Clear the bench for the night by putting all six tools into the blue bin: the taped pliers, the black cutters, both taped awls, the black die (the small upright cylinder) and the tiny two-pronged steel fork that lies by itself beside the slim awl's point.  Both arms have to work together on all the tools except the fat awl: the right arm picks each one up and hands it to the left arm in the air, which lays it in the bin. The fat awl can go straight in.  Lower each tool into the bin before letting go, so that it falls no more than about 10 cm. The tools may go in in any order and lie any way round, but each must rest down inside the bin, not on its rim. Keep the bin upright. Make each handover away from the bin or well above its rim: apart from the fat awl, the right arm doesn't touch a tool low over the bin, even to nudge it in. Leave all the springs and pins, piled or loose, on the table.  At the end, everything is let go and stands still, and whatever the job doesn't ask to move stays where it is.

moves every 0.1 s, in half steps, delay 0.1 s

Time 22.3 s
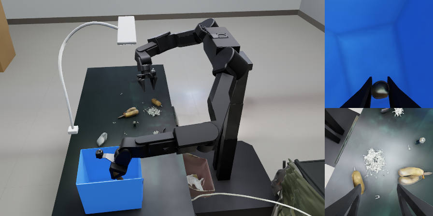C534 R483729633516590460413493451059e507677716 L450741473463593503506500600024e546683476

R508506541517494508500 L506528505
R508506541517494508500 L504510502498500498522
R508508543519496510500 L502506502498500498522
R508508541519494510500 L502506504498502498520
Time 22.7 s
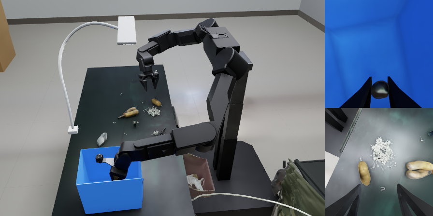C534 R485732638513595472416496446059e508675717 L450745473465594503506499600033e544685477

R510508543517494508500 L502506504
R508514541517494508500 L504482502500502502500
R508518541517494510500 L504456502502504504500
R509522533516496506500 L506430503501506508500
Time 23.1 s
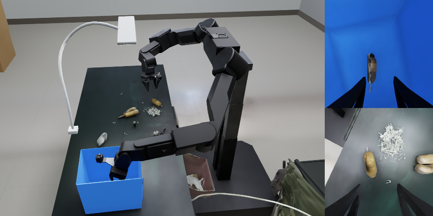C534 R487735644509598483419497441059e508674718 L451745474465594503507499600044e545684477

R513526527512498503500 L508414485499504512500
R513528525510498501500 L505422486499502512500
R516528520506500499500 L505426494499504510500
R509528515 L504422500501506510500
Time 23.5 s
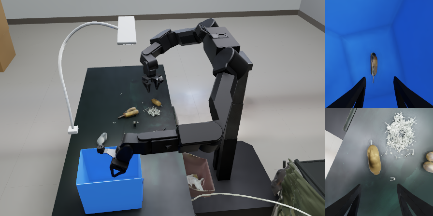C534 R488740648505599490421498439059e509675718 L452732473460592504509499600044e549680473

R511526513504500498500e504500502 L505420494499504510500
R507524509e500500500 L505416490499504510500
R503520510 L500416496501504512500
R497516508 L497422494499504512500
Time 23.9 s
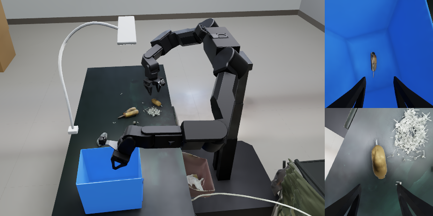C534 R490745649506600493421500438059e509677718 L453721473457590507512498599044e553677471

R499516506 L501438494499502508500
R502518502 L501448494499502508500
R500514500 L501454494499502508500
R502514500 L501456494499500506500
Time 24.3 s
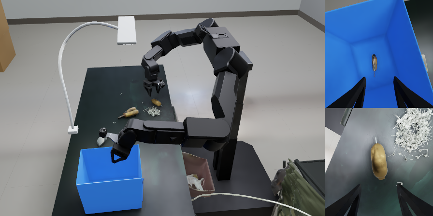C534 R489748649505600493421500439059e510678718 L454713473454588508514499599044e554674470

R502512502 L498458496
R502510502e496496500 L498462498499502506500
R500508502e494494499 L498464496499502506500
R500508504 L501464492
